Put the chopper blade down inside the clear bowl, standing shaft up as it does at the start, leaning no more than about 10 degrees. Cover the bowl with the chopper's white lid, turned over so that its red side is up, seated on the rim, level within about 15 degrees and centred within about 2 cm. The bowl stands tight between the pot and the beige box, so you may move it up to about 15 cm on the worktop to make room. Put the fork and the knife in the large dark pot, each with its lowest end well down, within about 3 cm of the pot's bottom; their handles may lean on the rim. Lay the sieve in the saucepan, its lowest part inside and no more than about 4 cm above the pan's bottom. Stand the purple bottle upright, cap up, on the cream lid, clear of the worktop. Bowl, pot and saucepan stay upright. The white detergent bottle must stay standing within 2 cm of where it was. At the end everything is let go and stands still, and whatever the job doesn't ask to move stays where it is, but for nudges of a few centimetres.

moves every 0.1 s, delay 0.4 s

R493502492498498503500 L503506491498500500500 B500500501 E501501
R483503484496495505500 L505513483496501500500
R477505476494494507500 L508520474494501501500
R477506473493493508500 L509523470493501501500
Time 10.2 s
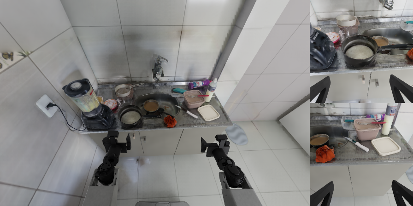C548 R577655325500539592600497501090e573640166 L452649328500535594600502499090e458641169 E500549

R479505477494494507500 L508519474494501501500
R481504479494495505500 L506519474494501501500
R479503478494494506500 L508520472494501501500
R478502478495494507500 L509521470494501500500
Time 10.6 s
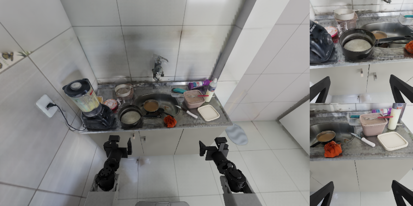C548 R572657319492544590600504506090e573638162 L454654321501540592600502498090e458639163 E500549

R483504480495495506500 L508523469493501501500
R484504483495496505500 L508522469493502501500e495484478
R486502485496496504500 L509520471493502501500e495484480
R490499491498497503500e508496494 L509521470493501501500
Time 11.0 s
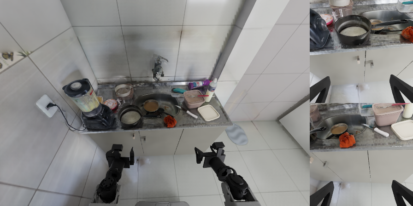C548 R565658312482549585598514513090e573635157 L458661311503547588600502496090e459634154 E500549

R496500495e508498497 L508521470494501501500
R498500498 L509521470494502501500
R498499499 L508522470493502501500
R498499499 L508522470493502501500
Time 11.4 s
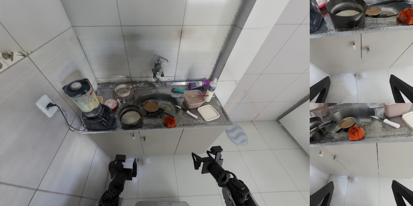C548 R559660306474553581596521517090e574633153 L462670299505555583600501494090e459628146 E500549

R498499499 L507522470494501501500
L508523469493501501500
L508524468493502501500e493486486
L508522470494502501500e492487488
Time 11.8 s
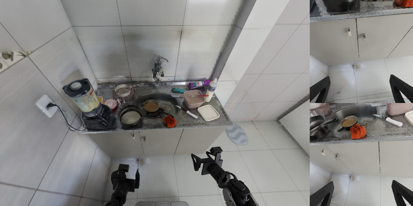C548 R559660305473553580596522518090e575632153 L466677288507562578600500491090e459622139 E500549

L507521472494502502500
Re506500500 L506518476495501501500
Re507499500 L506514481496501501500
L503511485497501501500
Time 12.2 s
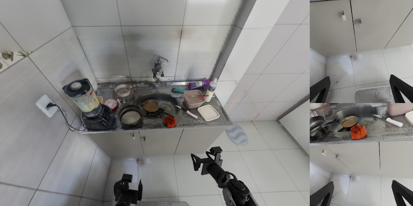C548 R559659305472553580596522518090e576632153 L470685277508568573599500489090e458616134 E500549

L502508490e489497498
L502507491498501501500e487498499
L501506492
L500506493498500501500
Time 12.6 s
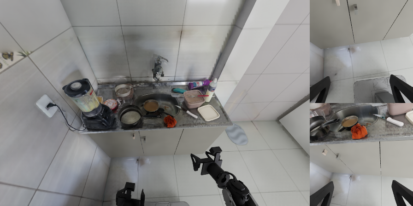C548 R558659305472553580596522518090e577632153 L472692268509573568599499488090e457612130 E500549

L500506493
L501505493498500500500e490499500
L502506493e487499500
L501505494
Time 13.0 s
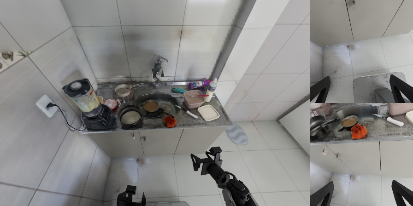C548 R558660305472553580596522519090e577632153 L473694265509574566599499487090e454611130 E500549

Re507500500 L497504497
Re507500500 L499501499
hold
hold
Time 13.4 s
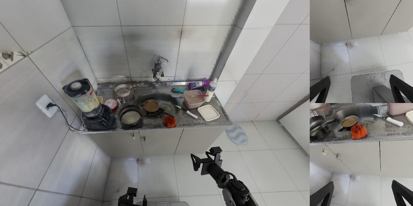C548 R558660305472553580596522518090e577632153 L475696262510576565599498487090e452611129 E500549

B504502503
B509504506
B513506508
B517508509
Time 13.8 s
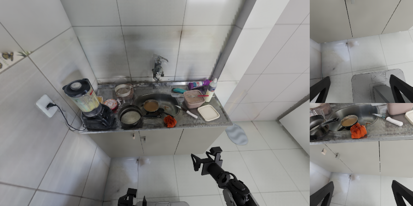C548 R559660305473553580596522518090e579632153 L474696262510576564599498487090e451610129 E500549

B518509509
B519509509
B519509509
B519509509
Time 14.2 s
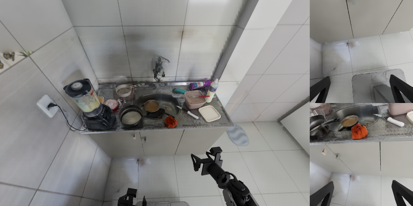C549 R559664303472553580596522519090e581636151 L475701260509576564599499488090e454615127 E500549

B519509509
B518509509
B518509509
B518509509
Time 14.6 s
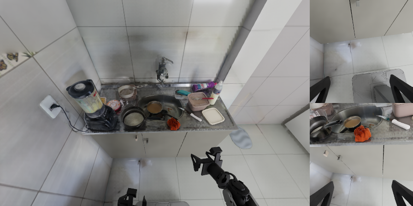C549 R557663303472553580596522518090e577635151 L473699261510576564599499487090e450613128 E500549

B519509509
B519509509
B519508509
B519508509
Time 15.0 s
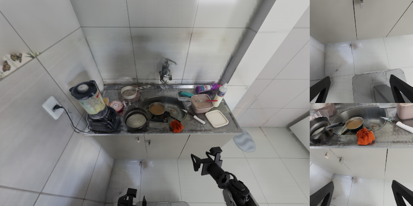C549 R557663304473553580596522518090e576635151 L472700261510576564599499486090e448614129 E500549

B518508510
B518509509
B518509509
B519509509
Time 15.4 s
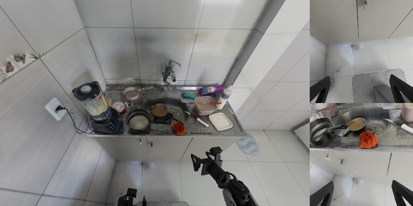C549 R558660306473553580596522518090e578632154 L474697264510576564599499487090e450611131 E500549

B519509509
B519509509
B519509510
B519509510
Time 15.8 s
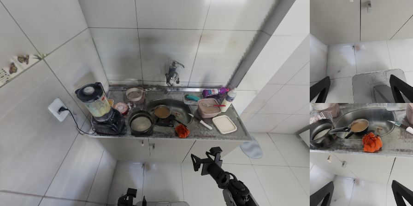C548 R556664307472553580596522519090e576636155 L471700264509576564599499487090e449614131 E500549

B519509509
B519509509
B519509509
B518509509
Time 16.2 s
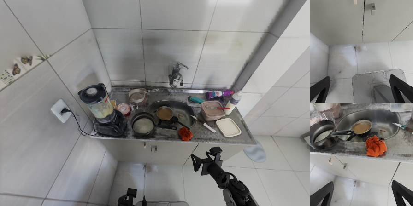C549 R560661300472553580596522519090e582633148 L476697256509576564599499488090e454611123 E500549

B518508509
B518508509
B519508509
B519509509
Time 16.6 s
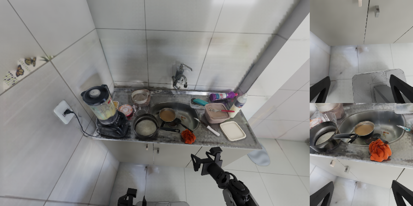C549 R558664303472553580596522518090e579637151 L474701261509576564599499487090e451615128 E500549

B519509509
B519509509
B519509510
B519509510
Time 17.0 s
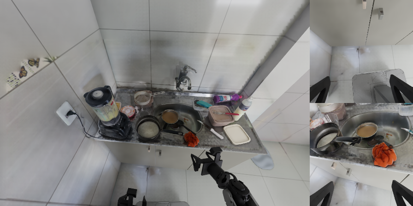C549 R556661303473553580596522518090e576633151 L472698261510576564599499487090e448611129 E500549

B519509509
B519508509
B519508509
B518508509
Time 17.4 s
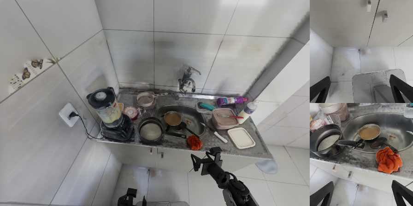C548 R558663305471553580596522519090e580635154 L474699262509576564599499488090e453613129 E500549

B518509509
B518509509
B519509509
B519509509
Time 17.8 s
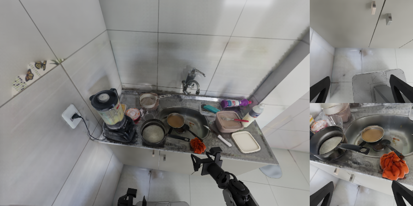C549 R560663302472553580596522518090e581636150 L476700259509576564599499487090e453614126 E500549

B519508510
B519508510
B519508509
B519509509
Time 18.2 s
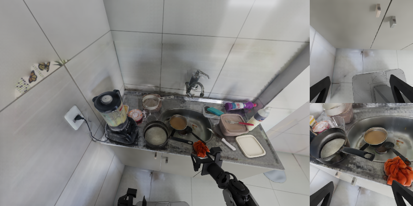C548 R557662305472553580596522519090e579635153 L473699262509576564599499487090e451613129 E500549

B519509509
B519509509
B519509509
B519508509
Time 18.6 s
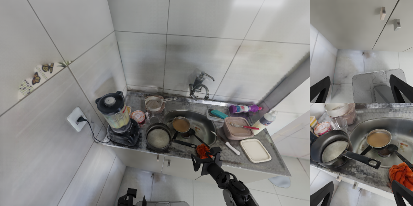C549 R556665303472553580596522519090e578637151 L472701260509576564599499487090e450615127 E500549

B519508509
B519508509
B519509509
B519509509
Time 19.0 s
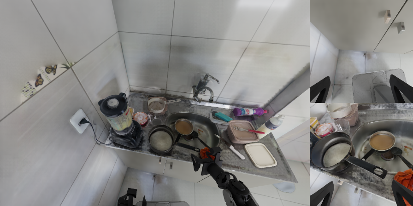C549 R552663306472553580596522519090e573635154 L468699263509576564599499487090e446613131 E500549

B519509509
B518509509
B518508510
B518508510
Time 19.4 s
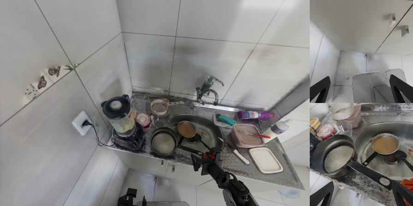C549 R553666299474553580596522517090e571638147 L468702258510576564599499485090e443616125 E500549

B519508509
B519508509
B519508509
B519509509
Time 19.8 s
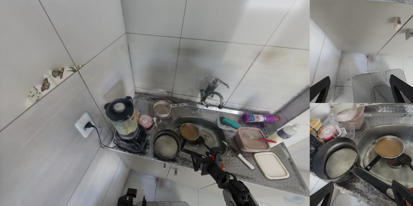C549 R557661307472553580596522518090e578633154 L473697264509576564599499487090e450611131 E500549

B519509509
B519509509
B519508509
B519508509
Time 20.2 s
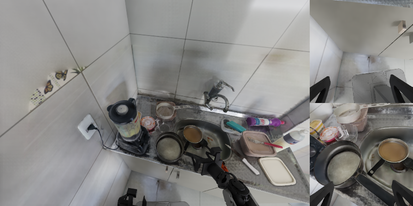C549 R553664305472553580596522519090e575637153 L469701261509576564599499488090e447615128 E500549

B519508509
B519508509
B519508509
B519508509
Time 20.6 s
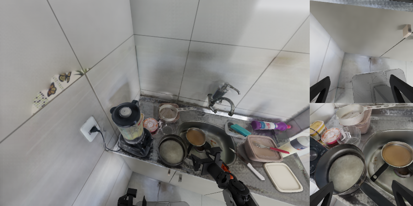C549 R558668306473553580596522518090e578641153 L473705263510576564599499486090e450619131 E500549

B519509510
B519509509
B519509510
B519508509
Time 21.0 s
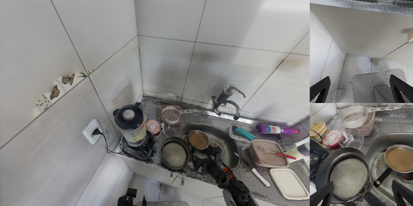C549 R558665303473553580596522518090e579637151 L474701260510576564599499487090e451615128 E500549

B519508509
B519508509
B518508509
B518508510
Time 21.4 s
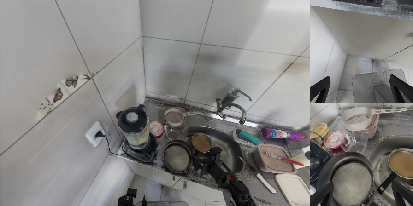C548 R557661303472553580596522519090e578633151 L473698260509576564599499488090e451612127 E500549

B519508509
B519508509
B519509509
B519509509
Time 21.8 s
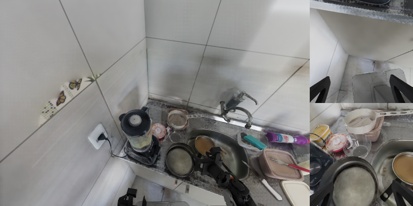C549 R557663304472553580596522519090e578635152 L473699261509576564599499487090e450613128 E500549

B519509509
B519508509
B519508509
B519508509
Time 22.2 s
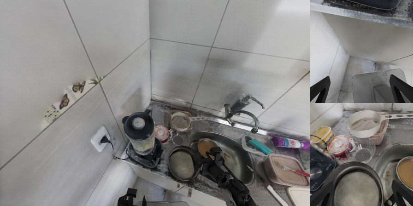C549 R558662305472553580596522519090e579635153 L474699262509576564599499487090e451613129 E500549

B514506507
B510504504
B506502502
hold
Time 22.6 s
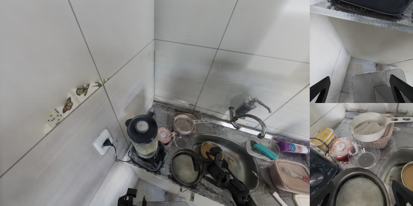C549 R560665302472553580596522519090e581638149 L475702258509576564599499488090e453616125 E500549

hold
hold
R500493500e500493500 L500493500e499494501
R500486500e500486500 L500487500e499487500
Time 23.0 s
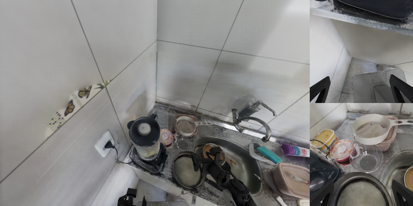C548 R558658300473553580596522518090e577630148 L473694258510576564599499486090e449608126 E500549

R500480500e500480500 L500481500e499481501
R500478500e500478500 L500478500e500478500
R500477500e500477500 L500477500e500478500
R500477500e500477500 L501477500e500478500
R500477500e500477500 L501477500e500478500
R500478500e500477500 L500477500e500478500
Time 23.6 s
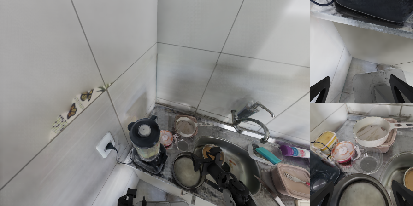C549 R558666306472553580596522518090e578639153 L473703263509576564599499487090e450617130 E500549

R500478500e500477500 L501477500e500478501
R500478500e500477500 L501477500e500477500
R500478500e500477500 L500477500e500477500
R500478500e500477500 L500477500e500478500
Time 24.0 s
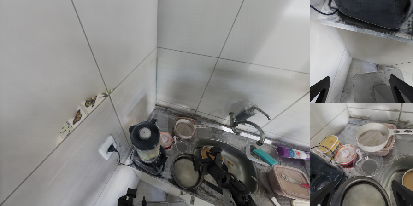C548 R559659302473553580596522518090e579632150 L475696259509576564599499487090e451610127 E500549

R500477500e500477500 L501477500e500478500
R500482500e500481500 L501481500e500482500
R500489500e500488500 L500488500e500489500
R500495500e500494500 L500496499e500494501
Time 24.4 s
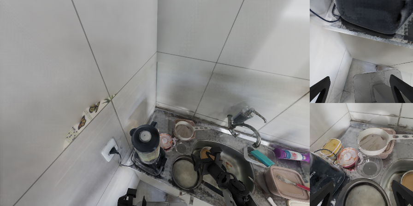C549 R559661304473553580596522518090e579634152 L475698262509576564599499487090e451612129 E500549

Re500495500 Le500497501
Re500495500 Le500497501
Re500496500 L500498500e500497501
L501498500
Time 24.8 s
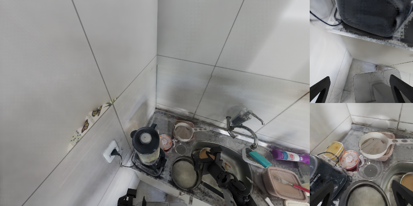C548 R559664303473553581596522517090e578637151 L474702261510576564599499486090e450615129 E499550

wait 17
E425557
E425557
E460522
hold
hold
R502504513496499497490
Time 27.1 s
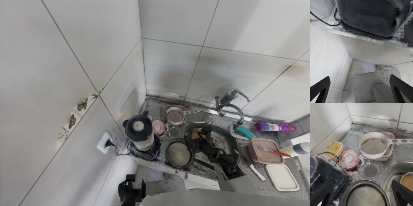C555 R551659309463553577593522529090e589632160 L472697256502576565600499499090e465610122 E492556

R504509525491497495490
R504508537491496494500
R506505542491496494500
R503506536491496495500e529514564
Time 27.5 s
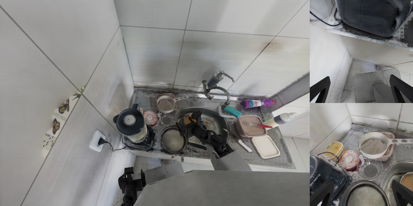C561 R541660311452556568588523543085e601633174 L471696248492576564599499513090e483609114 E485561

R503507536491495495500e573497584
R508512538490493492500e597482602
R511515539488493490500e599472612
R514519547487488486500e600460631
